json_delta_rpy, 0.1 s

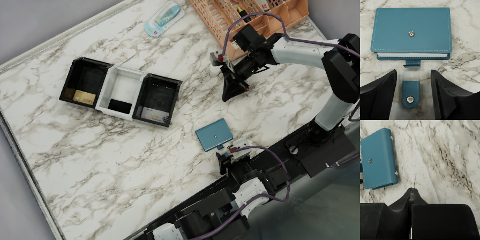R 265 -115 53, -3 86 -51, 83 -26 -50, 0. L 114 -20 24, 91 -8 -41, -10 -99 -2, 45. Camera 49 195 1062, 22 -14 -97, -53 -85 0

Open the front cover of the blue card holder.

{"right": {"position": {"x": 0.6, "y": -0.5, "z": 0.3}}, "left": {"position": {"x": 0.2, "y": 0.5, "z": 0.3}}}
